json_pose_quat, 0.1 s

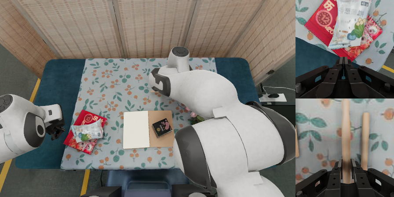R 619 -161 59, 0 1 -100, 100 9 0, 15. L 366 394 153, 0 0 -100, -93 -37 0, 1. Camera 194 -26 878, 41 0 -91, -3 -100 -1
{"right": {"position": [0.619, -0.161, 0.059], "rotation": [0.004, -0.676, -0.737, -0.005], "gripper": 0.015}, "left": {"position": [0.366, 0.394, 0.153], "rotation": [0.001, 0.827, -0.563, -0.002], "gripper": 0.001}}

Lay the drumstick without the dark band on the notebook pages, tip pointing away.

{"right": {"position": [0.612, -0.162, 0.067], "rotation": [0.000, -0.674, -0.738, 0.000], "gripper": 0.000}, "left": {"rotation": [0.002, 0.827, -0.563, -0.002], "gripper": 0.000}}
